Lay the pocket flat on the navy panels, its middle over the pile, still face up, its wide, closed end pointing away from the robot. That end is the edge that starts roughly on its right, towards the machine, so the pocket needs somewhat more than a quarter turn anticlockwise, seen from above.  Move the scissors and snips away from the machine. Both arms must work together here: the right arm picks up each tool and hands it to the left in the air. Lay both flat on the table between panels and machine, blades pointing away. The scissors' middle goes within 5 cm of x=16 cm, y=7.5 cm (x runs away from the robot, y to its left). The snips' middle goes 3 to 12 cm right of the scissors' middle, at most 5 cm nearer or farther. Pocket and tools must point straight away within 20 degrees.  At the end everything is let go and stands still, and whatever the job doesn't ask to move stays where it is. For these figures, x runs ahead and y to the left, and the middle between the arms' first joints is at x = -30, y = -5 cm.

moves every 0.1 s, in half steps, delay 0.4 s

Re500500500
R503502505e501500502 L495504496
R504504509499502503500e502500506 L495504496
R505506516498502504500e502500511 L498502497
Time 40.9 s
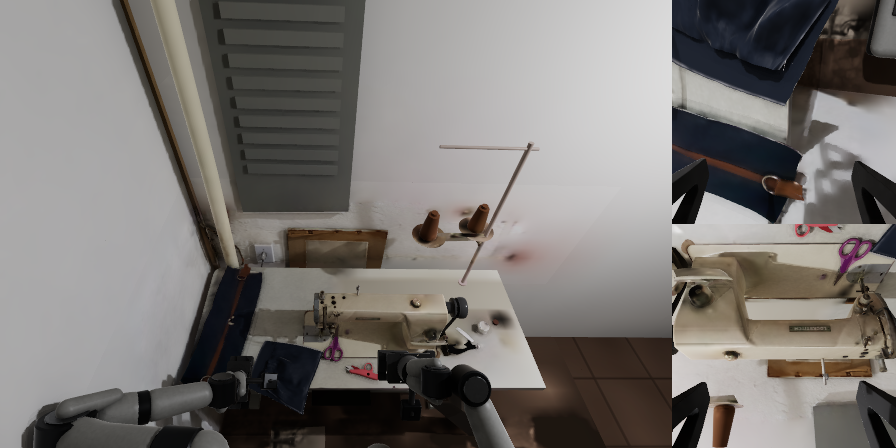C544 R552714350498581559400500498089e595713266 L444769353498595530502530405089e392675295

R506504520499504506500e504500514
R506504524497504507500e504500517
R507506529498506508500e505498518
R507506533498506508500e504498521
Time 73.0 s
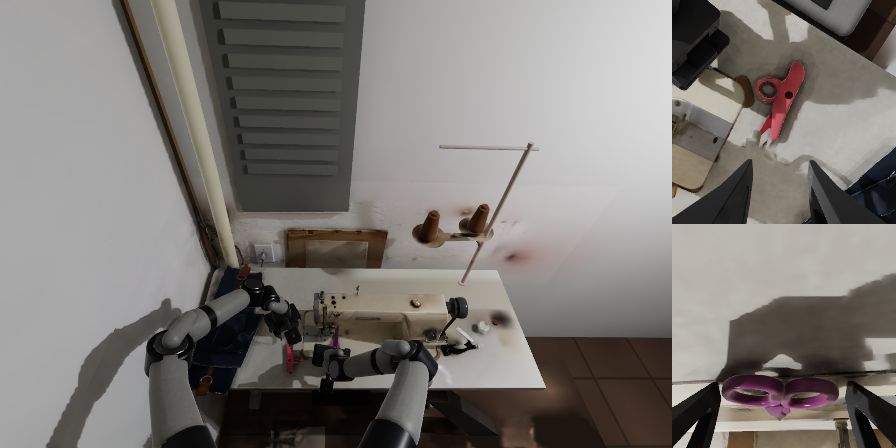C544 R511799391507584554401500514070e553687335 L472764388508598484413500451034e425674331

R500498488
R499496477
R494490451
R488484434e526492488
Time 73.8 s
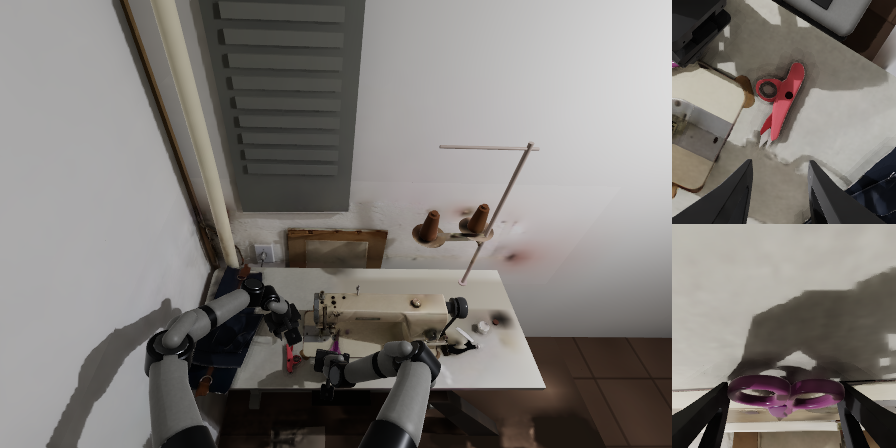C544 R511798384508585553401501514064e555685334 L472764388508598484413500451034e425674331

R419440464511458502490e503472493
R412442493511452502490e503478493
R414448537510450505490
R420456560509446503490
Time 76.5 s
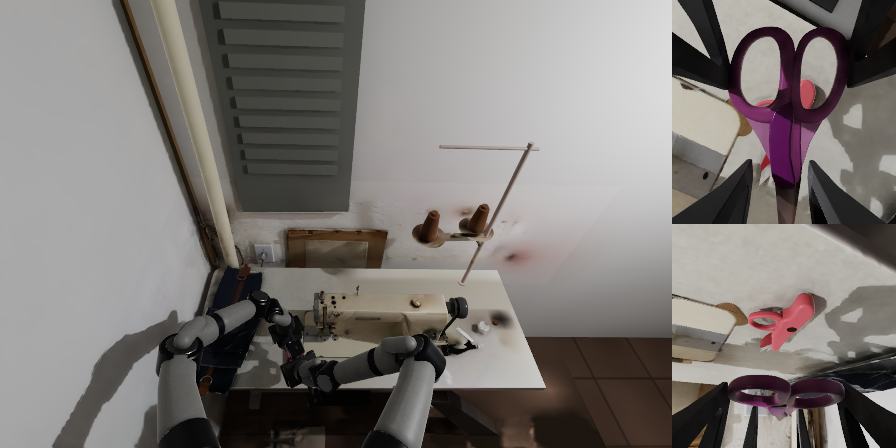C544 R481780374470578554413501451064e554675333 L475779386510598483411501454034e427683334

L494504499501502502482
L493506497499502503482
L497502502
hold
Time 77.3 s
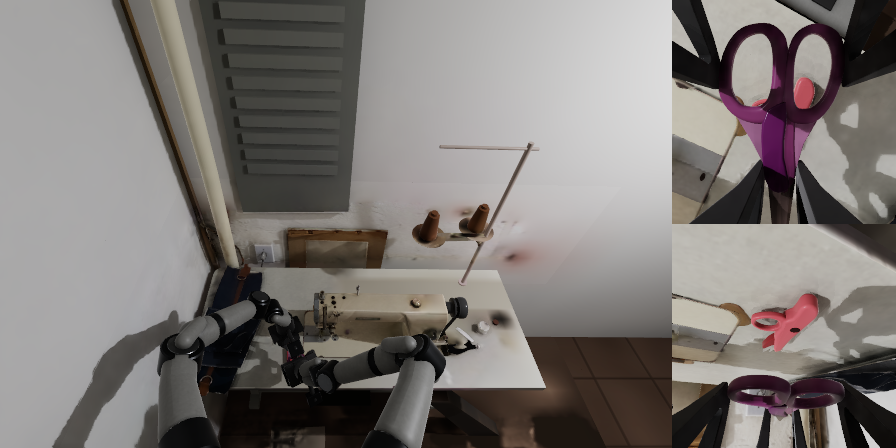C544 R481780374470579554413501451064e554675333 L474779386509598483411500454019e427684334

hold
L496502501
R497500499501500502524 L496502501
R497500499501500502524 L496502501
R498500501500500500522 L496502501
R505502508502502499505
R504502507
R506502506
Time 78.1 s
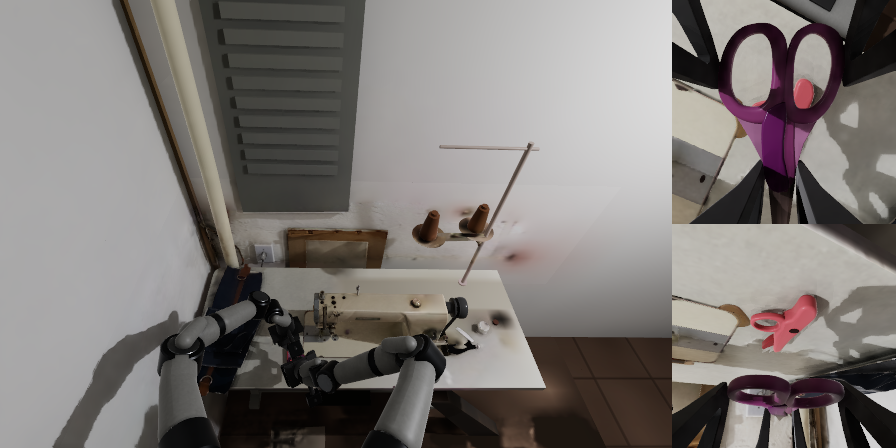C544 R481780373470579554413500451074e554675333 L474780386509598482411500455019e427684334

R506500506
R507496500
R507490496
R522474483499502498500 L500500500
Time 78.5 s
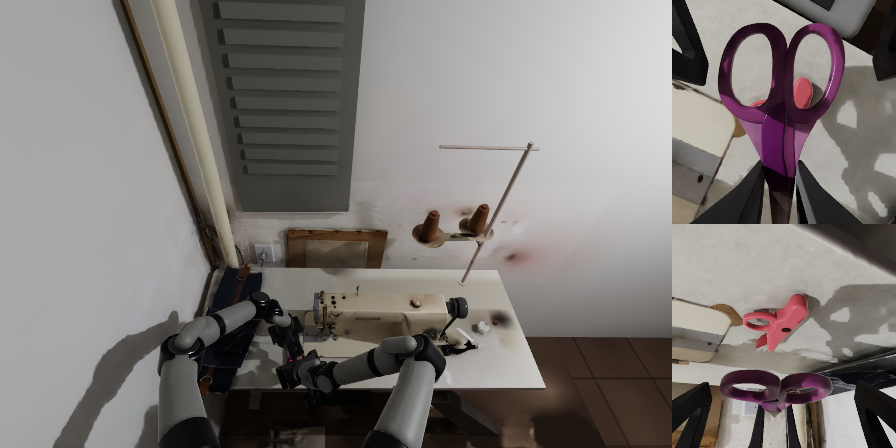C544 R480779373469578554413500451086e554675333 L474780386509598482411500455019e427684334

R540460469496506498500 L497502499500502500490
R579458467490514495500 L487508502503510501490
R606460469486522493500e574452430 L477514505506516501490
R627468472483526492500e581458419 L462528508507528500490
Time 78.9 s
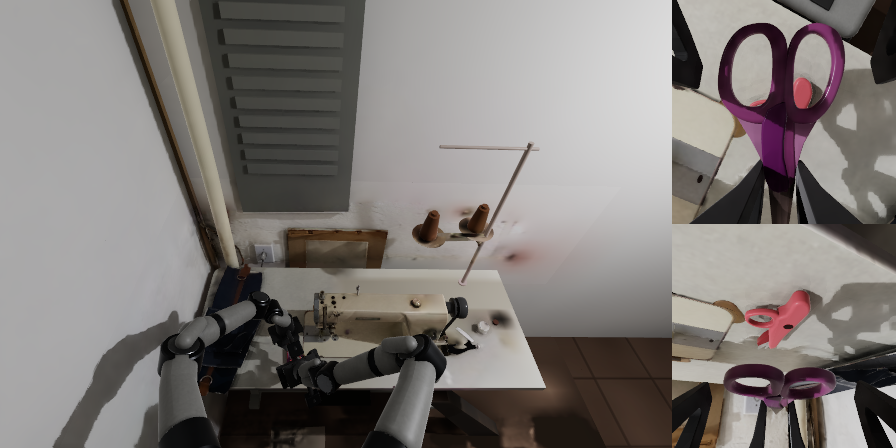C544 R480778373469578554413500450086e555673331 L474780386509598482411500455019e427684334

R629472475481530493500 L452538510509540499490
R626478480483528492500 L443546508510542501490
R621486476481526493500 L447552506508542502490
R588492481485520495500e543494441 L466550503506532501490
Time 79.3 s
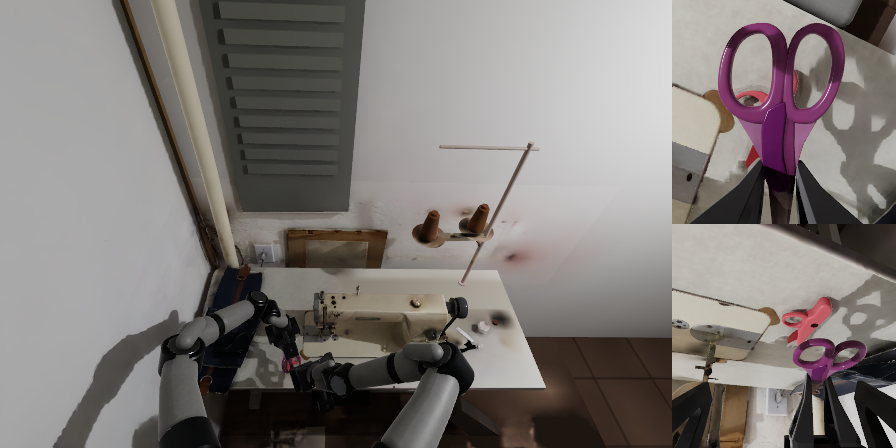C544 R495770366476583551409499459086e565664322 L470782387505599484407499462019e428685334

R559494488491514497500e536506457 L483548499502520499490
R524498494494506499500 L501538494499510496490
R510504489 L504530495
R500502493 L504520495
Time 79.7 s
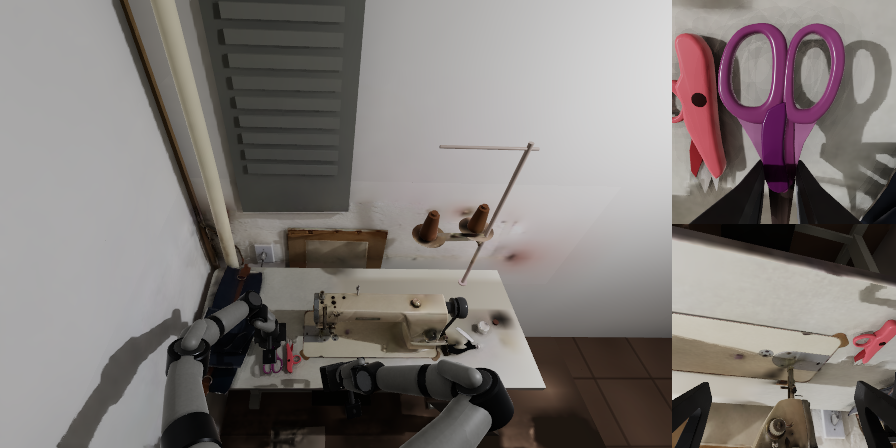C544 R519767362490589544403500476086e574658308 L457791390499600491401498489019e429690336

R499500496 L505516492
R499500496 L505510492
R499500496 L506508494
R499502496 L506506494
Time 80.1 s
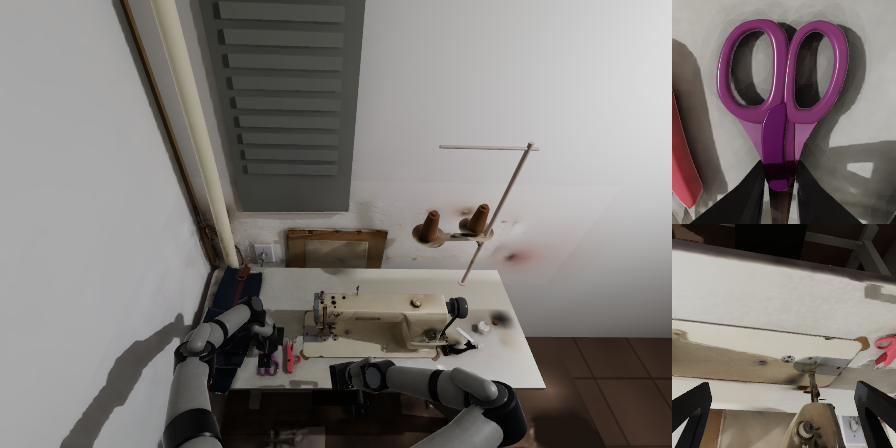C544 R524766362492591541402501480086e578658303 L456797391499600493400499495019e431695337

L503506493
L504504495
L502502496
L502502496
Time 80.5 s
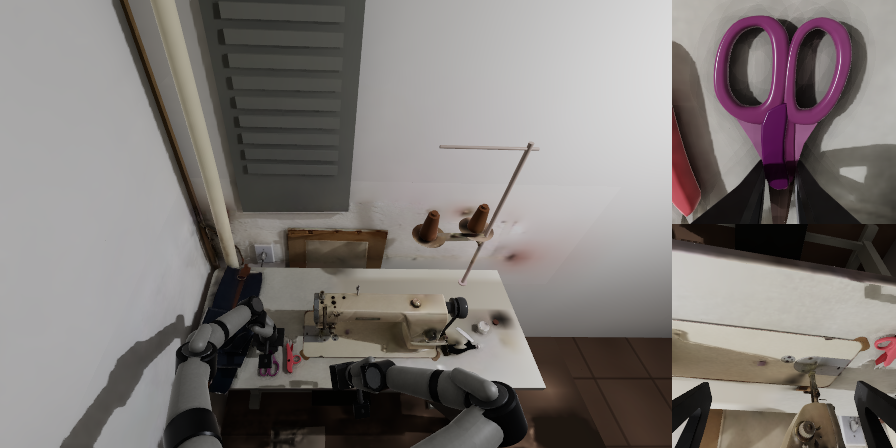C544 R524766362492591541402501480086e578658303 L456798391499600492400499495018e432696337

hold
hold
hold
hold
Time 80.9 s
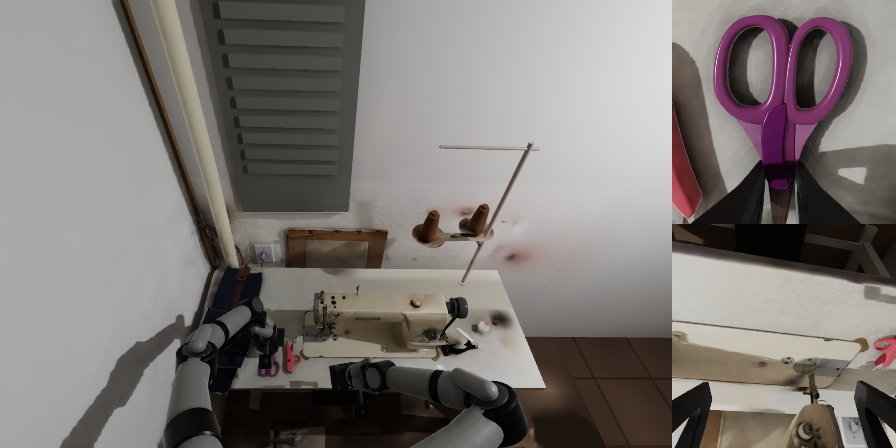C544 R524766361492591541402500480086e578659303 L456798391500600492400500496018e432696337

L499500498500500500523
L500500500500500500523
L497494499501500502520
L497484502501500502505
L496456498
L484434498
L468400495507494503500
L450384490509492506500
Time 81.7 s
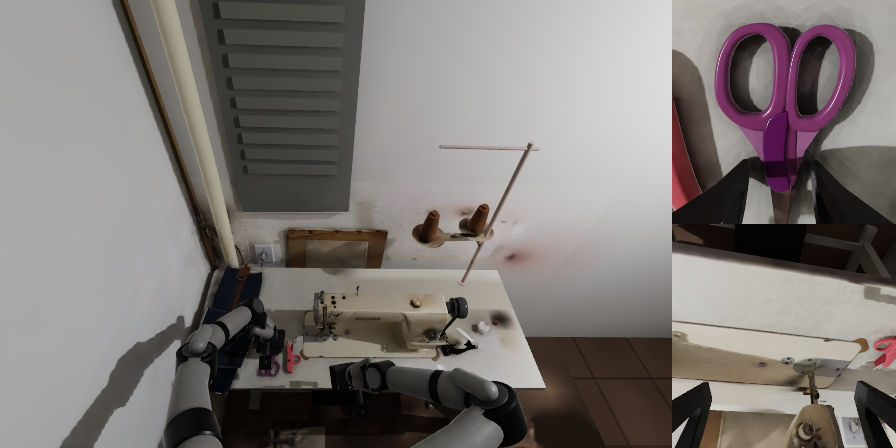C544 R524766361492591541402500480087e578659303 L458799389501600491400500497038e431695337

L437372481510490505507
L434366479512488504507
L432368473512488504508
L433372474513488506505
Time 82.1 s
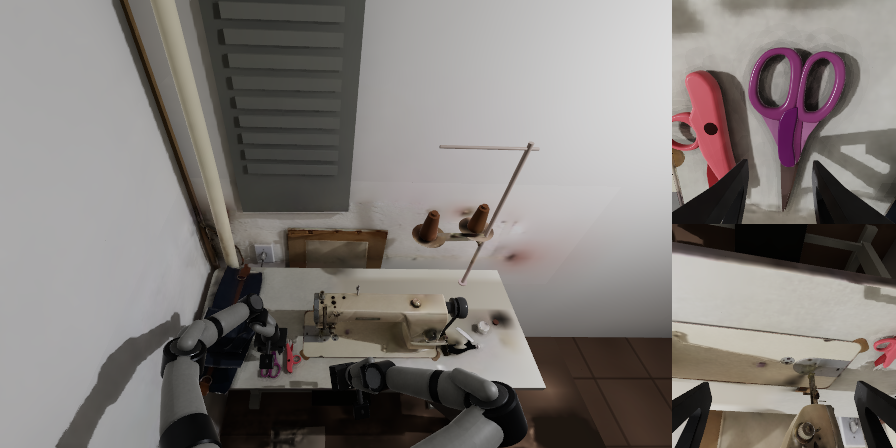C544 R524766361492591541402500480087e578659303 L459786385502600490400502498039e426686333

L449402483512490504500
L461430492509492503500
L476464496504494502500
L484484498
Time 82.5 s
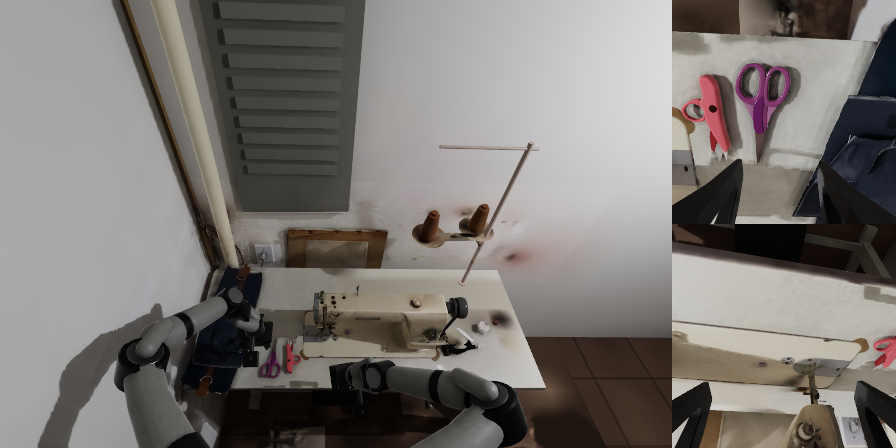C544 R524766361492591541402500480087e578659303 L450763378501600496400501494047e416667322

L488492500
L487494499
L487494499
L488494500
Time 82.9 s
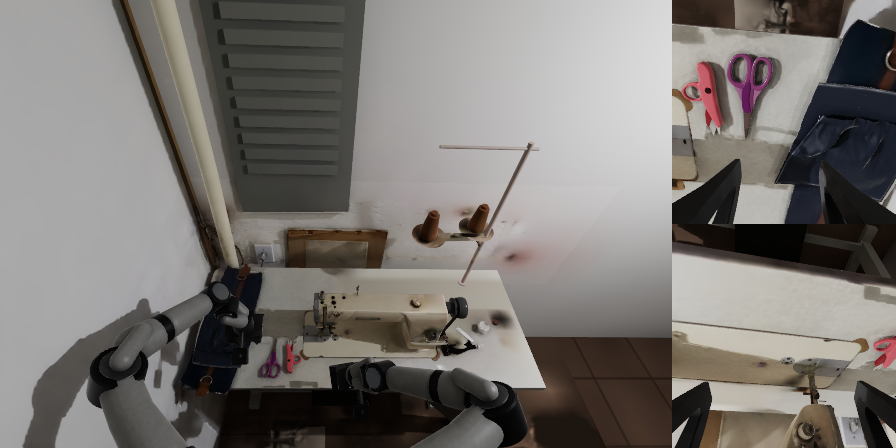C544 R524766361492591541402500480087e578659303 L446752376500600500400500491048e413659314

L489494502
L494496502
L497496502
hold
hold
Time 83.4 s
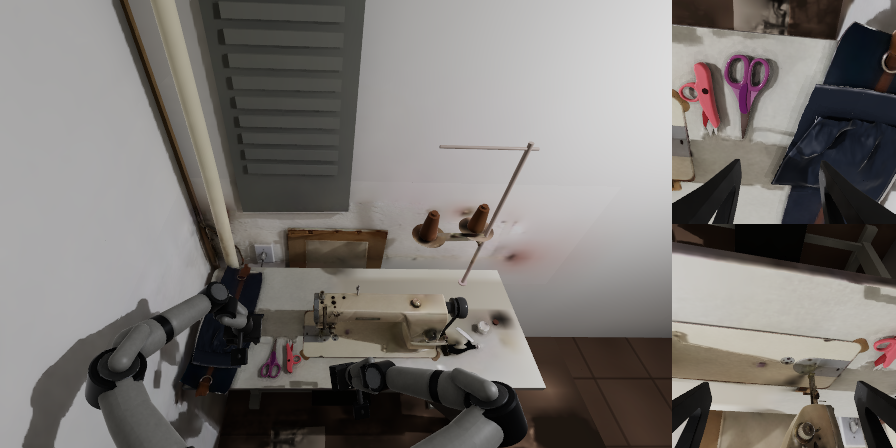C544 R524766361492591541402500480087e578659303 L445752376499600500400499490048e412659313

hold
hold
hold
hold
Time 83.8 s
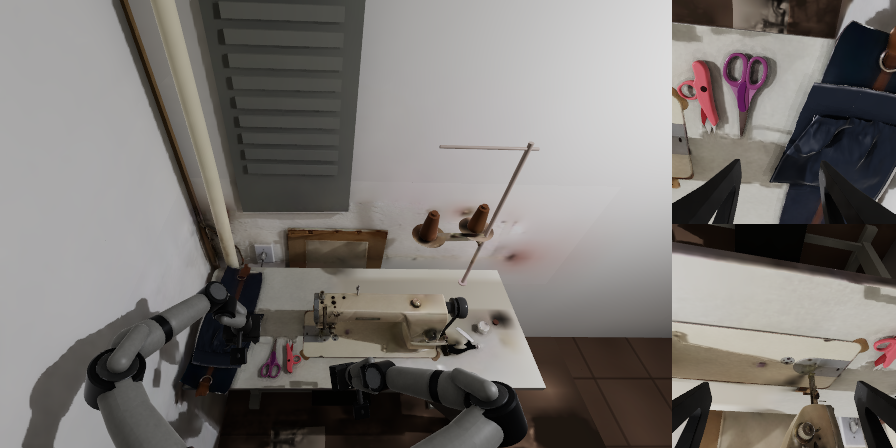C544 R524766361492591541402500480087e578659303 L444751376499600500401499490048e412659313

hold
hold
hold
hold
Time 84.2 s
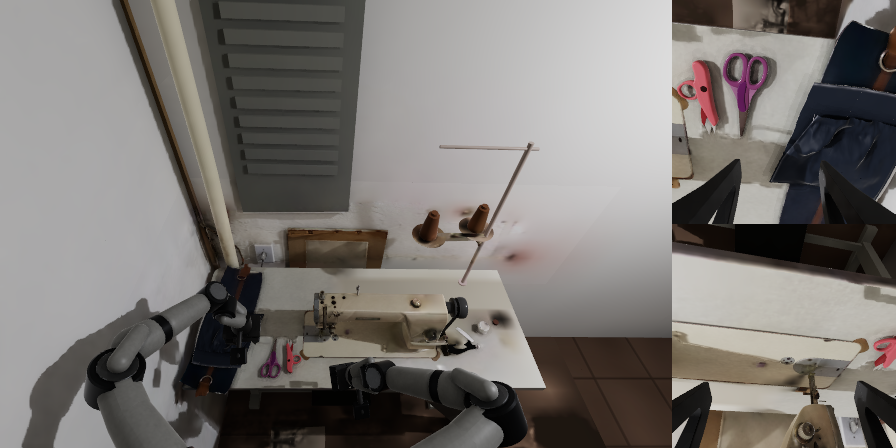C544 R524766361492591541402500480087e578659303 L444751376499600500401499490048e412659313

hold
hold
hold
hold
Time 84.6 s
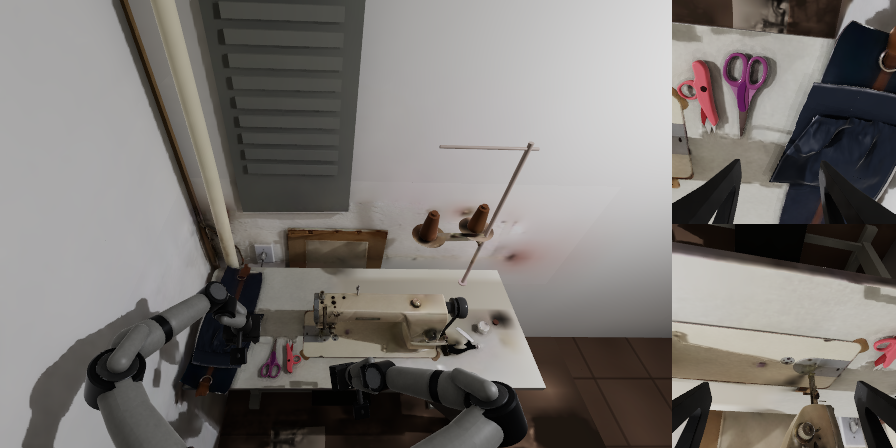C544 R524766361492591541402500480087e578659303 L444751376499600500401499490048e412659313

done
